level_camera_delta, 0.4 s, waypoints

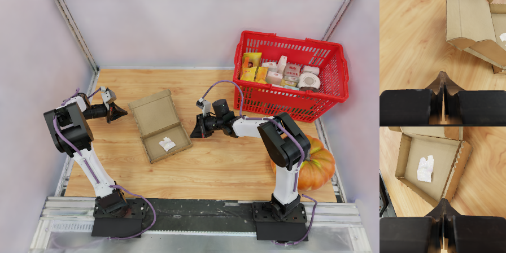R -1 899 477, -82 53 19, 53 61 59, 0. L -310 874 582, 84 34 41, 44 -2 -90, 0. Camera 952, -1 87 50, 100 2 0

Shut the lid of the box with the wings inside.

R492481502503496506500 L500500500
